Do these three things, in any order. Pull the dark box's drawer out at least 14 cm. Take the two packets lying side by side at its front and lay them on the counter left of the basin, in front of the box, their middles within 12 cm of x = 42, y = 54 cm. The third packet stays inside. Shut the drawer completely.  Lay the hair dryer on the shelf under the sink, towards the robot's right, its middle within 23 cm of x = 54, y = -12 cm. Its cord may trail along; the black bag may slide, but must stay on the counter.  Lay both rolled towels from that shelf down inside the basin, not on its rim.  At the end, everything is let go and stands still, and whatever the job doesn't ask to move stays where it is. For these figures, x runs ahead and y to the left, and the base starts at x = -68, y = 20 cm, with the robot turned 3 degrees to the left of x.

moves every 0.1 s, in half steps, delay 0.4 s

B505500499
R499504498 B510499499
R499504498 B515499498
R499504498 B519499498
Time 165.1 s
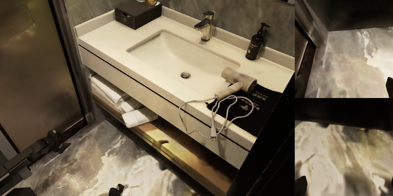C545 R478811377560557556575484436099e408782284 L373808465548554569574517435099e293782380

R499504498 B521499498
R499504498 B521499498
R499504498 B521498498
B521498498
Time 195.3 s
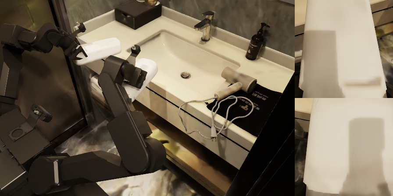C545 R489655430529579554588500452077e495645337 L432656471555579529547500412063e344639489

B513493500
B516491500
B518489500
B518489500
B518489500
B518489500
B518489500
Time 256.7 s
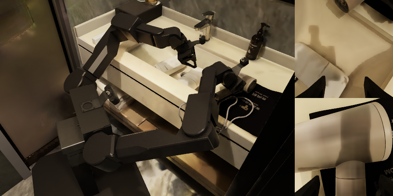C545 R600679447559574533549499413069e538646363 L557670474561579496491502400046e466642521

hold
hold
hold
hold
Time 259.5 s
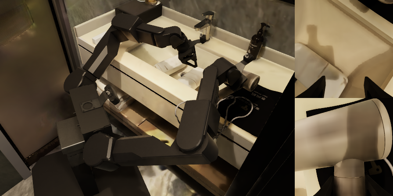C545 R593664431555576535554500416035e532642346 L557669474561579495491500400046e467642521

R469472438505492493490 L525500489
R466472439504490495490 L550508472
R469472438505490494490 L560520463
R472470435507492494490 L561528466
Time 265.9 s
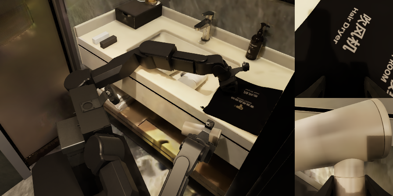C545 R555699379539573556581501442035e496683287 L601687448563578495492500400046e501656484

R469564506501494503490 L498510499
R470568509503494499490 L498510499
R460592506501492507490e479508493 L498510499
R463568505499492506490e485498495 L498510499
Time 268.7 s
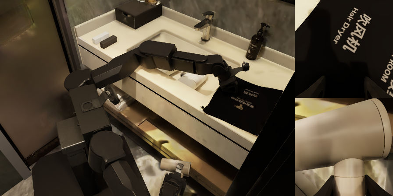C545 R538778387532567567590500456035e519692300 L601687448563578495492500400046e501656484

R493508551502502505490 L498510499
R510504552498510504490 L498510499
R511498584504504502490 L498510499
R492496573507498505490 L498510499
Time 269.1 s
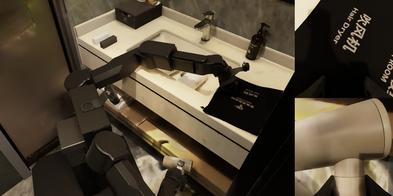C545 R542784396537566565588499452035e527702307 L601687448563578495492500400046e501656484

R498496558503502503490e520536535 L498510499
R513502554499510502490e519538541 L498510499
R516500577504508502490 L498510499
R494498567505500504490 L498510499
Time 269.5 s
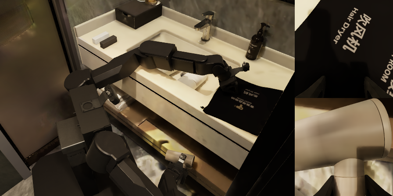C545 R545786408538567563585500448035e534709317 L601687448563578495492500400046e501656484

R502494560503502503490 L498510499
R514498557499508502490 L498510499
R522494580503508499490 L498510499
R506488570506502501490 L498510499
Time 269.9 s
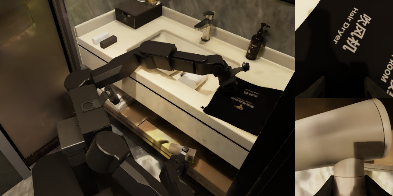C545 R550787416543569559581499442035e539714325 L601687448563578495492500400046e501656484

R509490563504502502490 L498510499
R518498558501508503490 L498510499
R530494577503510499490e513530569 L498510499
R511488564 L498510499
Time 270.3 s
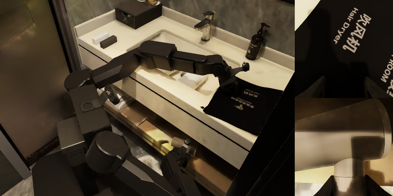C545 R553788427546570555578499437035e543719336 L601687448563578495492500400046e501656484

R509492559504504500490 L498510499
R512504551498508504490 L498510499
R517502565499508502490 L498510499
R507492558504504500490 L498510499
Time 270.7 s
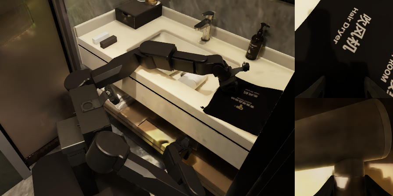C545 R558788438548571552574500432035e546722347 L601687448563578495492500400046e501656484

R507494544504502500490 L498510499
R511502529502504501490 L498510499
R509506528499504502490 L498510499
R499498526 L498510499
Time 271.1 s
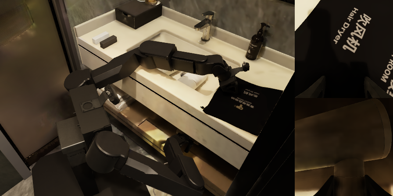C545 R561789448550571549570499429035e547725358 L601687448563578495492500400046e501656484

R496500520 L498510499
R497504512 L498510499
R500508511 L498510499
R492512512500500504490 L498510499
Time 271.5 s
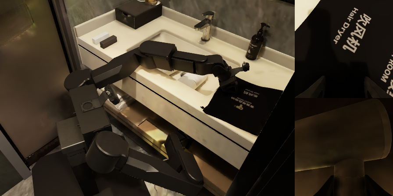C545 R564790452551572547568499427035e547727363 L601687448563578495492500400046e501656484

R487514514 L498510499
R485514513e492522503 L498510499
R487508510e492520499 L498510499
R489502506 L498510499
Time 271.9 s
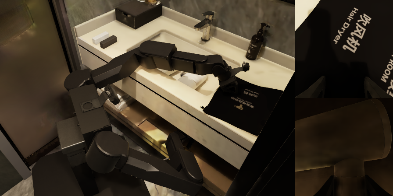C545 R566792453552572546567499426035e547727365 L601687448563578495492500400046e501656484

R487502505 L498510499
R487502505 L498510499
R487502505 L498510499
R487502505 L498510499
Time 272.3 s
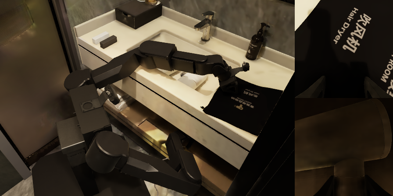C545 R566794454551572546567499426035e546729365 L601687448563578495492500400046e501656484

R489500506 L498510499
R489500504 L498510499
R491500505 L498510499
R491500505 L498510499
R493498506 L498510499
R494498504 L498510499
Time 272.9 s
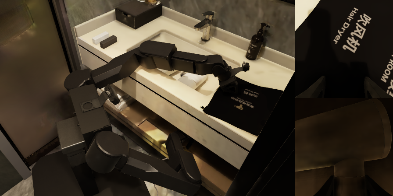C545 R566794454551572546567500426035e546730365 L601687448563578495492500400046e501656484

R495498502 L498510499
R495498502 L498510499
L498510499
L498510499
L498510499
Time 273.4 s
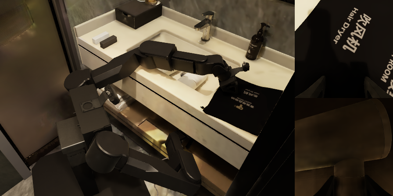C545 R565794455551573546567500426035e546730366 L601687448563578495492500400046e501656484

L498510499
R500500500500500500536 L498510499
R500500500500500500536 L498510499
R500500500500500500532 L498510499
R503504497498500499512 L498510499
R504506495 L498510499
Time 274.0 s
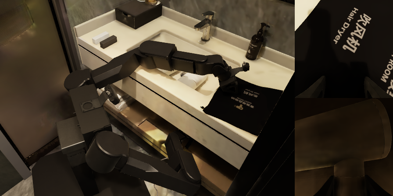C545 R564794455550573547568500426037e546730366 L601687448563578495492500400046e501656484

R504504495 L498510499
R504504495 L498510499
R504504495 L498510499
R495478487503500497500 L497482503
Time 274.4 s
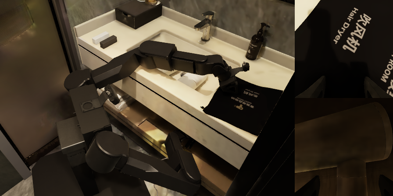C545 R564793456550572548568501427069e546730366 L601687448563578495492500400046e501656484

R486452478508500492500 L492456508
R467446466510498491500 L488430512499498497500
R462458448508498492500 L488408517500494491500
R452480440507498494500 L475402526500492489500
R441496436506496496500 L462406531499490487500
R437510439502496501500 L459426534500494489500
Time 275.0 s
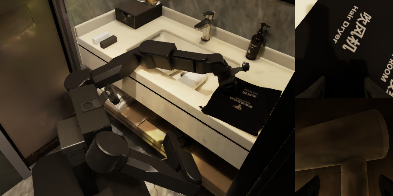C545 R562788455553568550568500427069e546729364 L600686448559580494490500400046e500654484

R441508436503498499500e476526441 L450432533502494490500
R445500441506498496500e474526440 L444430528502494490500
R442510437504498502500 L440428522503496488500
R465504456 L460440517500498489500
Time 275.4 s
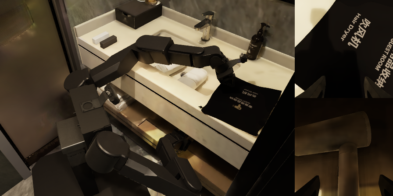C545 R553783445557562554569500428069e544730354 L594676452561579497496500400046e496648487

R472500465502500501500 L468448514501500492500
R473500466 L468452514501496492500
R470510458499500502500 L468444518502496490500
R479506464 L472446518502498490500
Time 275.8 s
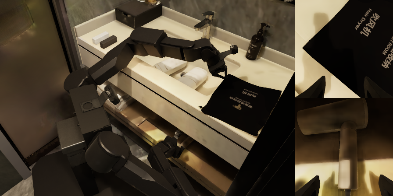C545 R544782437558558558570500429069e541734346 L585670456563578501501500400046e490644494

R481506470 L477452516500496491500
R483502475500500500500 L479456513500498491500
R485504474e484510471 L480454511500498489500
R487506470e483510469 L479452513500498489500
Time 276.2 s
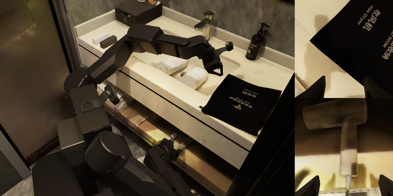C545 R540781433559556559571500429069e539735343 L581667458564577502503501400046e487642497

R487508470499502502500 L479452513501498492500
R493500477 L482452512501498492500
R496502481 L487456510500498491500
R498502484 L491462511500498491500
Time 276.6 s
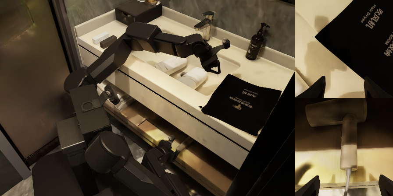C545 R538782430559555560571500430069e538736341 L578666459564577503504501400046e485641499

R498502486 L491464509500500491500
R498504486 L491464509501500492500
R498504486 L492464508501498492500
R500504489 L494464508500498491500
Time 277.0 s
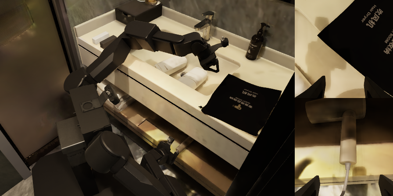C545 R537781429559554560571500430069e536737339 L577665460564577504505501400046e484640499

R501500494 L495470507501500494500
L498484505
L499494502
hold
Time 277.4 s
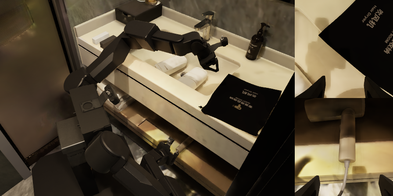C545 R537782428559555559571500430069e536737338 L576663460565576504505500400046e484640500

hold
hold
hold
hold
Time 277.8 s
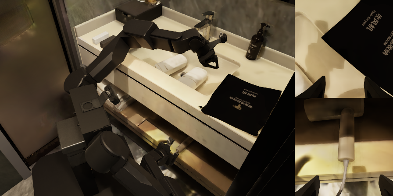C545 R536782428559555560571500430069e536737338 L576661461566575504505501400046e482639500

hold
B495501500
B490501500
B485501500
B481501500
B479501500
B478501500
B478501500
B478501500
B479501500
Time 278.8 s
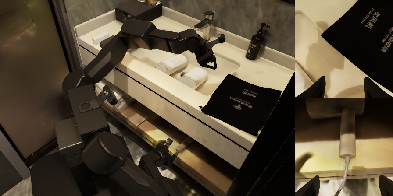C545 R534782427559555559571500430069e533737337 L574660460566575504505501400046e480639499

B479500500
B479500500
B479500500
B479501500
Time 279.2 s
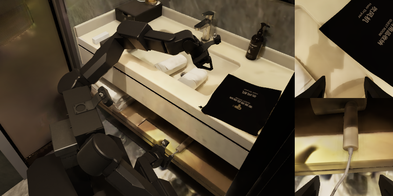C545 R529782424559555559571500430069e528737334 L568660457566575504505501400046e475639497

B478501500
B478501500
B478500500
B479500500
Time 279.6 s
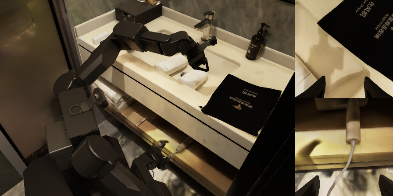C545 R525782423559555559571500430069e524737333 L564660456566575504505501400046e471639495

B479500500
B479501500
B479501500
B479501500
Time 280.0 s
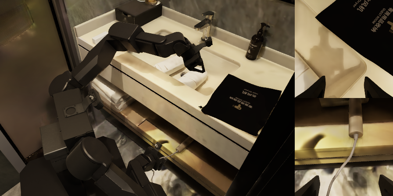C545 R520782421559555559571500430069e520737331 L560660453566575504505501400046e466639493

B478501500
B478500500
B478500500
B483500500
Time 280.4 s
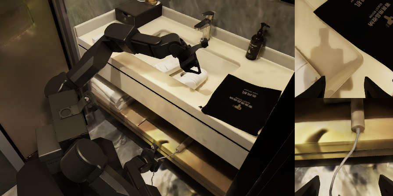C545 R516782418559555559571500430069e515737328 L555660451566575504505501400046e462639491

B489500500
B494501500
hold
hold
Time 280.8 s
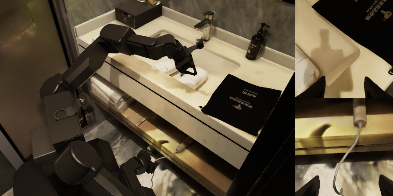C545 R511782416559555559571500430069e511737326 L551660449566575504505501400046e457639489

hold
hold
hold
hold
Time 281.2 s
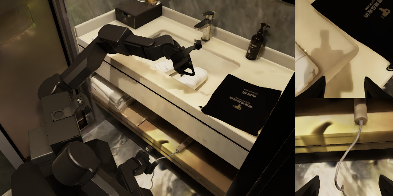C545 R510782416559555559571500430069e509737326 L549660449566575504505501400046e456639488

hold
hold
hold
hold
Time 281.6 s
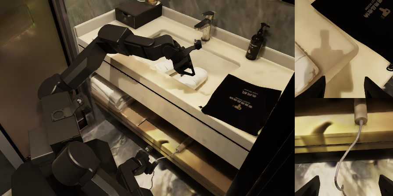C545 R510782416559555559571500430069e509737326 L549660449566575504505501400046e456639488

hold
hold
hold
hold
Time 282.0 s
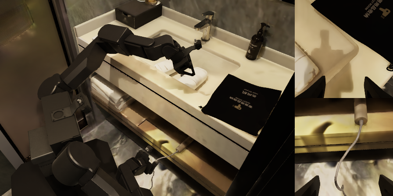C545 R510782416559555559571500430069e509737326 L549660449566575504505501400046e456639488

done
